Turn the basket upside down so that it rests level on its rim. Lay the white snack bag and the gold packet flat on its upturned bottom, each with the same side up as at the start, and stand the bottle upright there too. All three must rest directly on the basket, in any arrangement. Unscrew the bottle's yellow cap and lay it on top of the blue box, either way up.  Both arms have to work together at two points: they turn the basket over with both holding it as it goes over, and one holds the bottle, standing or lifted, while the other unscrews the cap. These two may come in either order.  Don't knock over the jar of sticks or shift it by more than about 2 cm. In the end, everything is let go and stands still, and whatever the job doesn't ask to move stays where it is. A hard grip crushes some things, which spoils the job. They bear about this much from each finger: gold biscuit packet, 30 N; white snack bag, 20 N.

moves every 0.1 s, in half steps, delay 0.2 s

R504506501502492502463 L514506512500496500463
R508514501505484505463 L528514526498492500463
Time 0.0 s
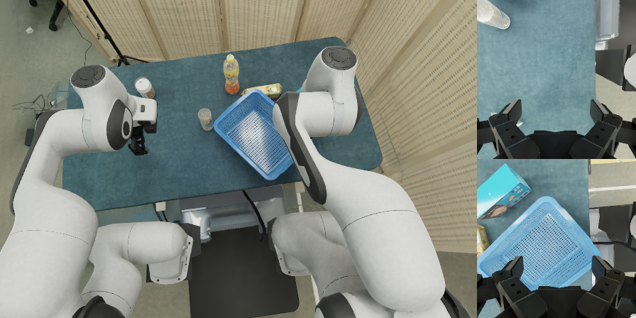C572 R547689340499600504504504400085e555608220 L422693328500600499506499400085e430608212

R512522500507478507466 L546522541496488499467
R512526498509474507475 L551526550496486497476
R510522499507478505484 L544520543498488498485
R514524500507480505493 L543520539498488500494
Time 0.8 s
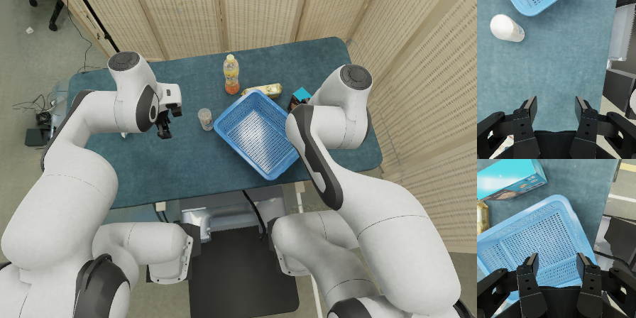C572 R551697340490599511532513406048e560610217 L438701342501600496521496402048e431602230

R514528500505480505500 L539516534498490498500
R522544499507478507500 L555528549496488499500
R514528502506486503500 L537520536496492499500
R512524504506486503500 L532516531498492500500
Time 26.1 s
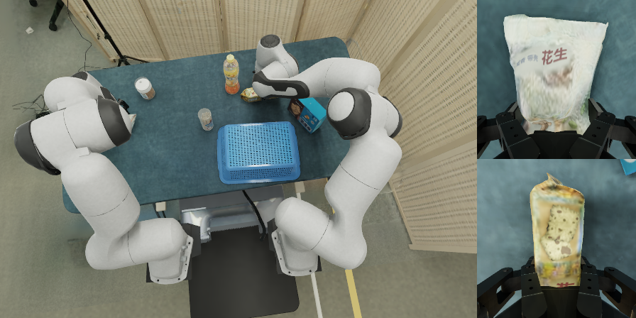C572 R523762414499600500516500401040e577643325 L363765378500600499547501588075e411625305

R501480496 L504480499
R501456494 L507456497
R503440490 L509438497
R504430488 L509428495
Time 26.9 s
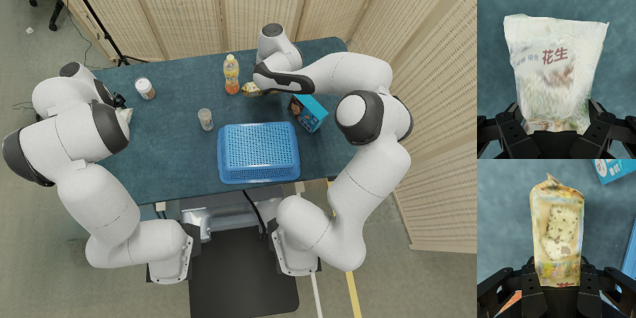C572 R524747412500600500516500401039e578635319 L366750378500600500548500588075e414618297

R500496498 L500494498
hold
hold
hold
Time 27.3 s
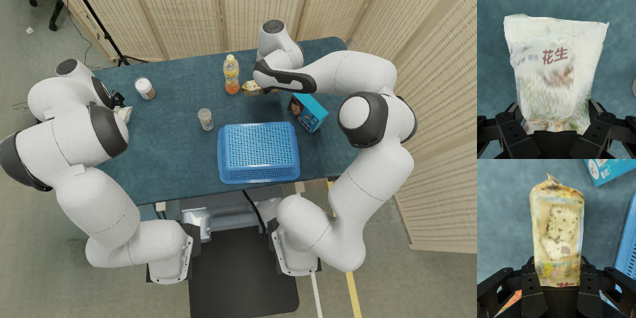C572 R524744411500600500516500401039e579633317 L366747377500600500548500588075e415616295

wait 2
R499490490502492500500 L519494493500504500500
R501484480500484500500 L540490488500508500500
R502480470500478500500 L564488479500514500500
R502480470500474500500 L568488478500516500500
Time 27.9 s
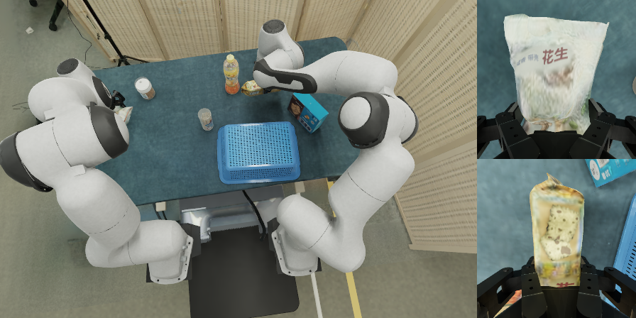C572 R524743410499600500520500402039e579632316 L368746377500600499549501587075e416615294

R502484474500476500500 L560490479500514500500
R504482470502478498500 L558490480500514500500
R505480466500476500500 L561488481502514500500
R504476460500476500500 L570488478502514500500
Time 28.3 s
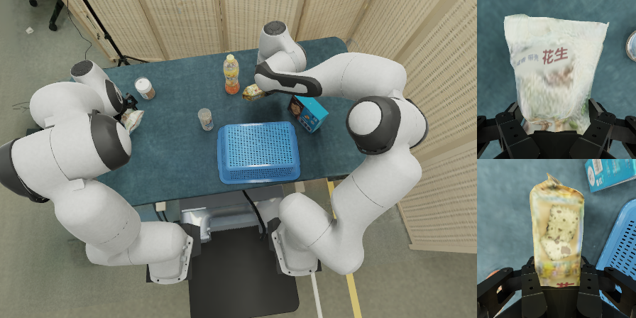C572 R524739405499600500537500407039e581628312 L382744373500600499558501581075e420610287

R504484476500486500500 L543492484502508500500
R504484474500486500500 L541494484500508500500
R503482466500480500500 L549492485500512500500
R507476455500476500500 L574488479500514500500
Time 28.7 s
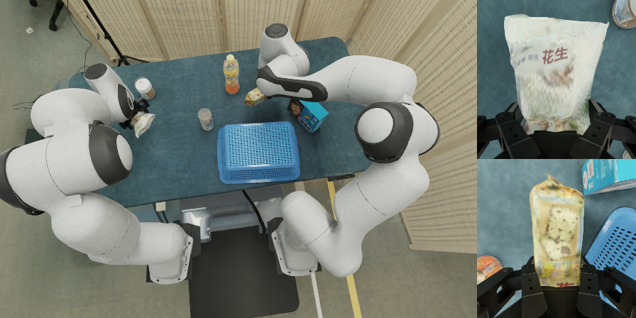C572 R525735399500600500550500414039e584624306 L393742369500600499565500576075e423607281

R506484471500486500500 L547490485500508500500
R504488472500486502500 L537494485500508502500
R507488467500480500500 L547494483500512500500
R511482453502476500500 L576488477500514500500
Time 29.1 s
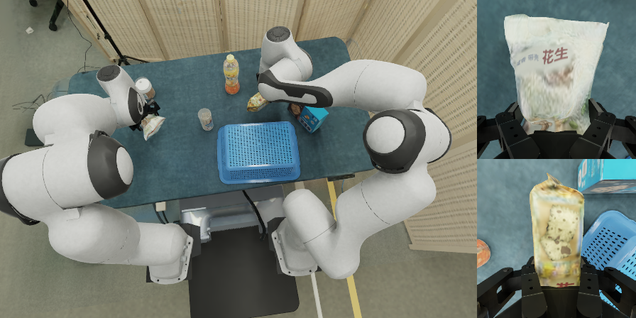C572 R526732392500600499562500421039e586621300 L404740366500600499571501570075e425604276

R508488471502486500500 L549490485502508500500
R508492471500486500500 L536492487502508500500
R511496465500480500500 L547494483500512500500
R517492452500476500500 L574490477500516500500
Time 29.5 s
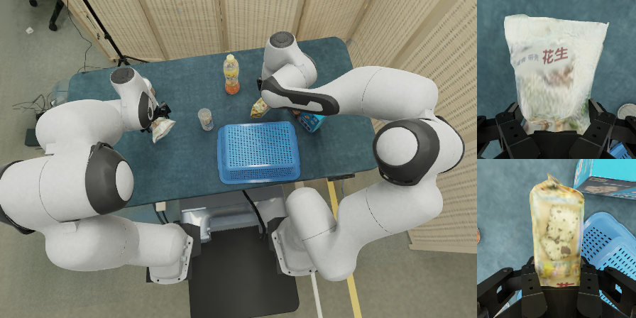C572 R528729385499600500572500431039e588618294 L415738362499600499576501564075e426603271

R516496472502486500500 L549492485500508500500
R514500474502486500500 L538494487500508500500
R511500467502478500500 L545494482500512500500
R519502452500476502500 L574488477500514500500
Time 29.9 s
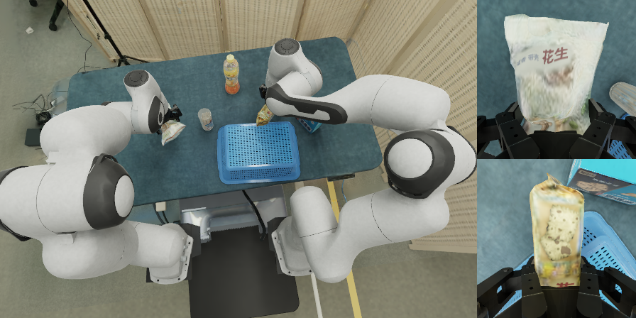C572 R531728378500600500581500441039e592617288 L426737359499600499582501558075e428602266

R516500472500486502500 L547490483500508500500
R514498474500486500500 L539494486500508500500
R512494463500480498500 L549494485500512500500
R518494450502476500500 L574490477500516500500
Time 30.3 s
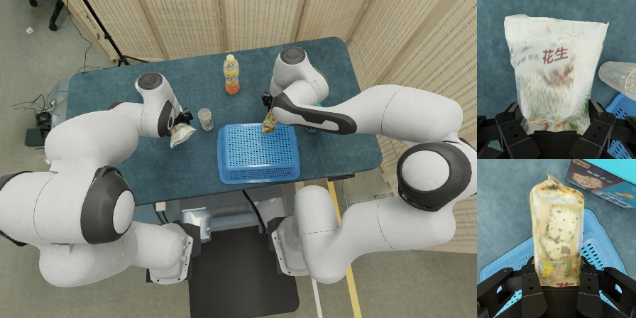C572 R534729371499600499588500453039e596617282 L437735356499600499586501551075e429601263

R515498470502486502500 L547492485500508500500
R512496472500486502500 L539494486500508500500
R509494467500478500500 L549494485500512500500
R515492454502476500500 L576488477500514500500
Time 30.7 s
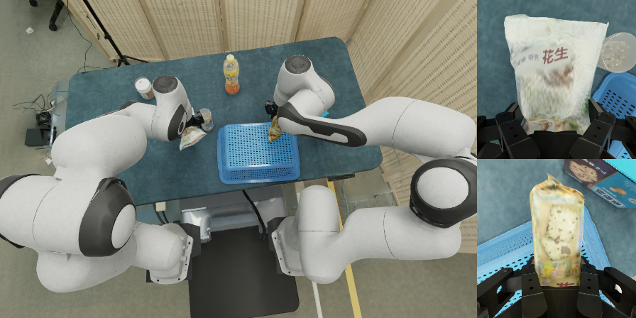C572 R537728363499600499594501465039e601618274 L448734352499600499590501543075e430600260

R515496470502486500500 L547492485500508498500
R510498473500486500500 L538494487500508498500
R506496473500480500500 L549494485500512500500
R510496461500476500500 L576490477500514500500
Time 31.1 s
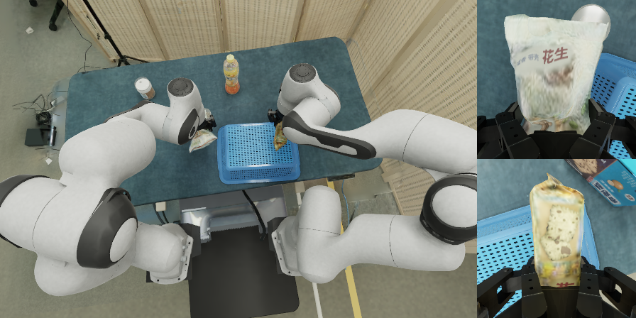C572 R540727356499600499598500479039e606620267 L459733349499600500593501536075e431600258

R512498473502486502500 L551490485500508500500
R509504481502486500500 L538492489498508500500
R505510482502482500500 L549494485498512500500
R506514473500480500500 L576492477500514500500
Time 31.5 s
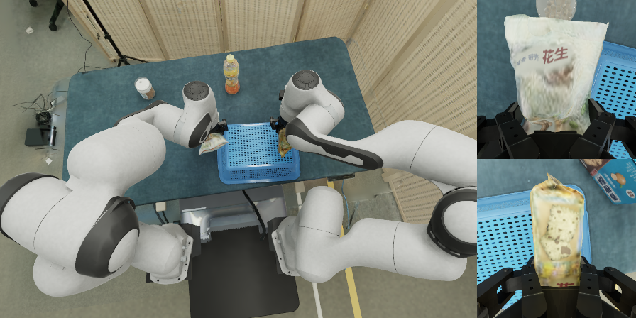C572 R542727350499600499600501493039e610623262 L470731346499600500596501528075e433600257

R507508483500488500500 L550496487500508500500
R505514495502494500500 L540500492500508500500
R500522500 L548500489498514500500
R498528498500498500500 L565498481500516500500
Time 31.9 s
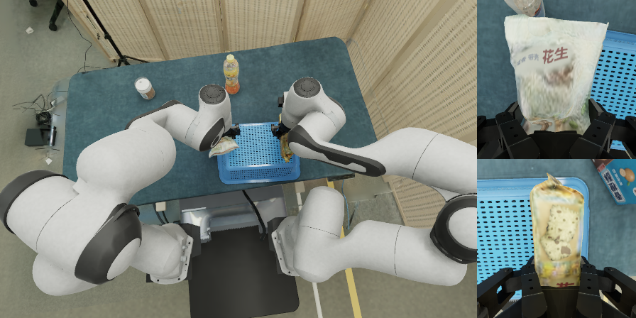C572 R543730346500600499600501503039e611624259 L481730342499600500598501520075e435600257

R498526500 L565506481498516500500
R497520504 L557516486500516500500
R499514504502500500526 L542532490500512500500
R499506504502500500526 L525542496
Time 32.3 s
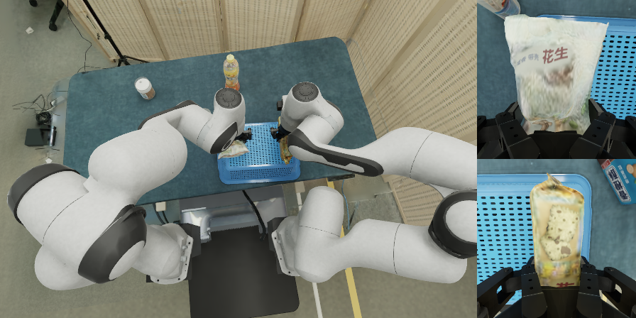C572 R543734345500600499600500505039e611624261 L493730338499600500600501508075e437601259

R500502502502500500524 L502536502
R500502502500500500515e508508503 L501526504
R500502500500500500507e510510503 L502510502500502500510
R498500502 L500504500500500500510
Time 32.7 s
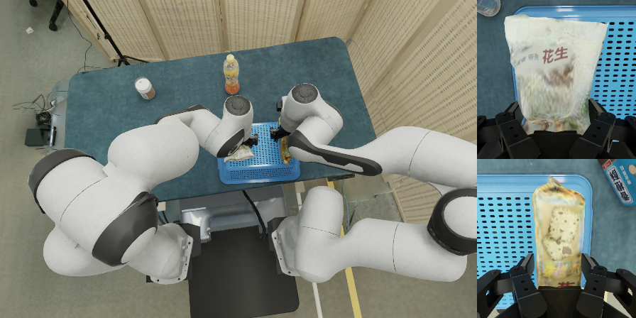C572 R543736346500600499600500505062e610624262 L498737337499600500600501505075e441602264

L500484500500500498506
L502466500
L498440500
L496428497
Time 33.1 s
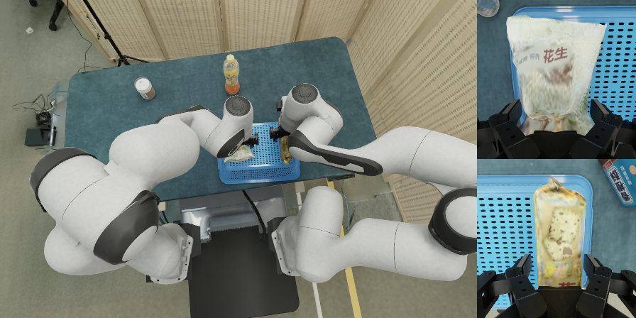C572 R543736346500600499600500505065e611625262 L498737338499600500600501505085e440602264

L496438497
L488442496
L480442497
L478442499
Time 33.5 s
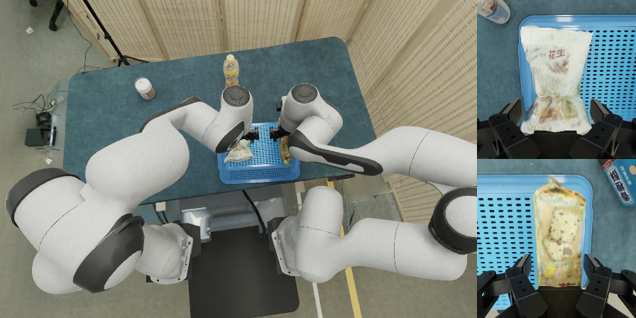C572 R543736346500600499600500505065e611625262 L497723337499600501600501505085e436600254

L468446497500506498500
L458456496501510494500
L460466496501508492500
L460474494503514490500
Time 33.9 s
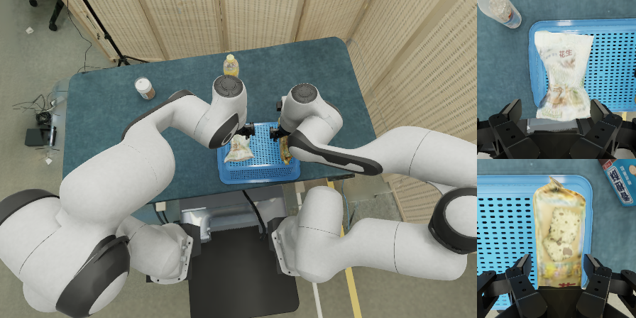C572 R543736346500600499600500505065e611625263 L492712337500600501600500502085e431600246

L466486495506518489500
Re508510499 L464488499506516487500
Re510510499 L476492496503510490500
L486496496503510492500
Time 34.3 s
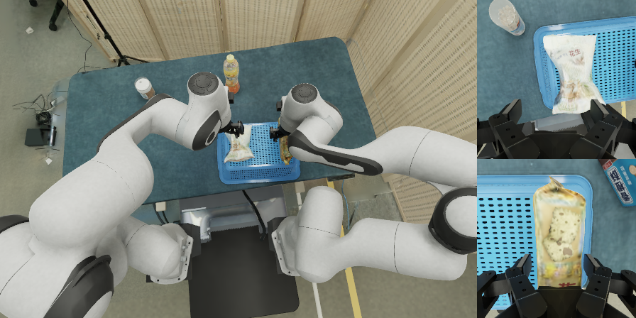C572 R543736346500600499600500505065e612625263 L484706337507600504599493492085e425600238

L488498498505514491500
L482496497505512491500
L482498495503510490500
L492498499503508494500
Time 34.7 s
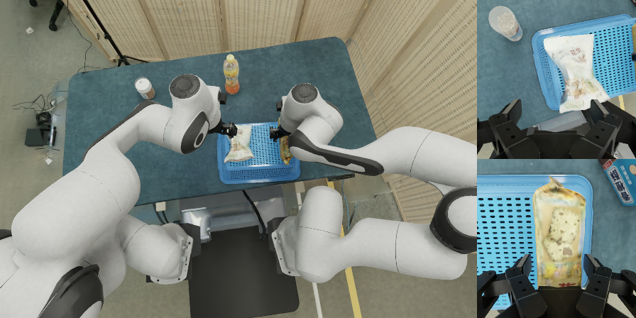C572 R543736346500600499600500505065e613626263 L480705337513599506598488483085e422601233

L490498501503508494500
L488498498503510494500
L488498498503510492500
L492500499503506494500
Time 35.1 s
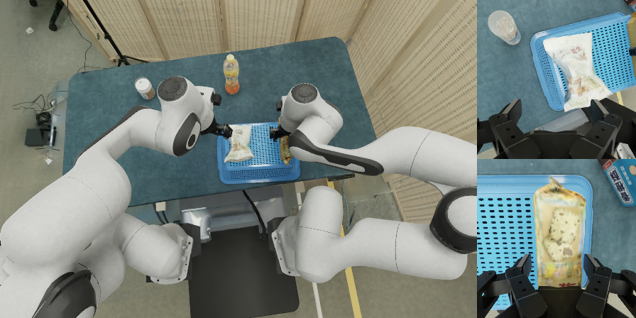C572 R543736346500600499600500505065e613626263 L477704337518598507596484477085e419602231

hold
hold
hold
hold
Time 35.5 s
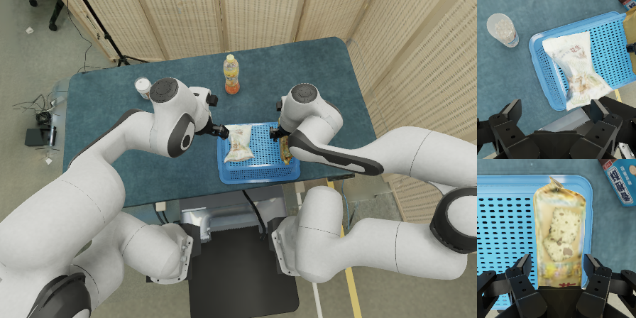C572 R543736346500600499600500505065e613626262 L476704336521598508595482473085e417602229

R500484498
R500466500
R495436507
R489418517
R477436535
R466464550
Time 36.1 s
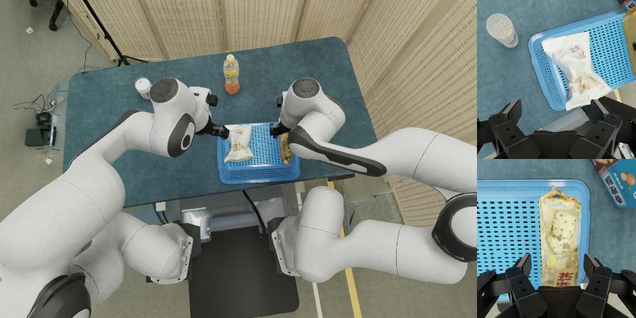C572 R542727347500600500600500505065e613626261 L476704336521597508595482473085e417602229

R459484559
R472488538
R476492537500500502486
R473498545500500502486
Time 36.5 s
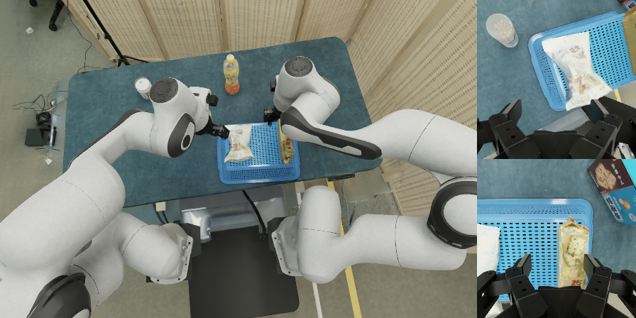C572 R535719357500600500600500505065e609623269 L476704336521597508595482473085e417602229

R458492565500500500489e452478566
R469494542e459480546
R474494539
R475498545
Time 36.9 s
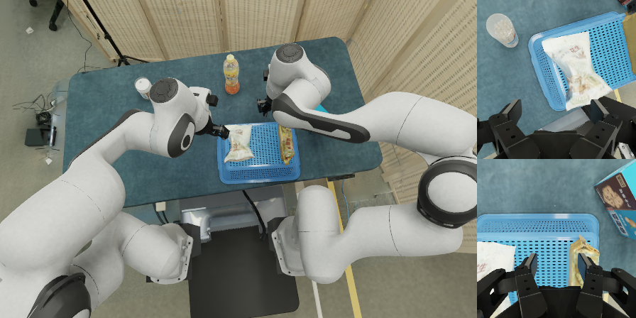C572 R529717366500600500600500506051e603621278 L476704336521597508595482473085e417602229

R460492565
R470494540
R476492537
R477492545
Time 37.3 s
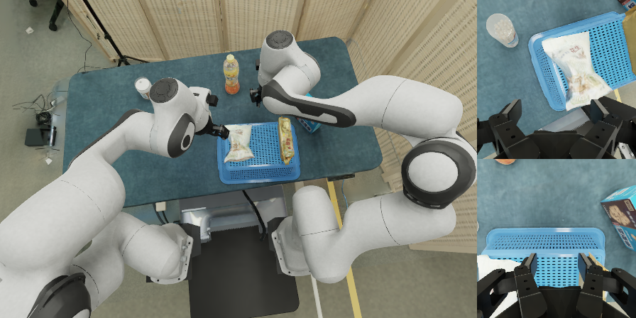C572 R523716375500600501600500506052e596619287 L476704336521597508595482473085e417602229

R460488565
R472492538
R479492535
R477490545
